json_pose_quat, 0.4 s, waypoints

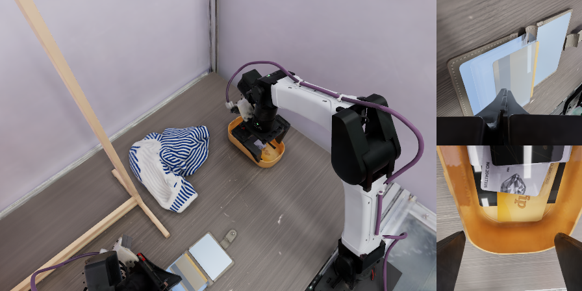R 355 -413 55, 4 -5 -100, -5 -100 5, 87. L 287 9 31, 7 -67 -74, -7 -74 66, 0. Camera 148 6 759, 38 -39 -84, -71 -70 0
{"right": {"position": [0.355, -0.413, 0.055], "rotation": [0.026, 0.999, -0.023, 0.023], "gripper": 0.087}, "left": {"position": [0.287, 0.009, 0.031], "rotation": [0.357, 0.933, -0.018, 0.046], "gripper": 0.000}}

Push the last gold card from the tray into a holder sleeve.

{"right": {"position": [0.360, -0.413, 0.037], "rotation": [0.024, 0.999, -0.025, 0.042]}, "left": {"position": [0.284, 0.013, 0.025], "rotation": [0.334, 0.941, -0.016, 0.041]}}
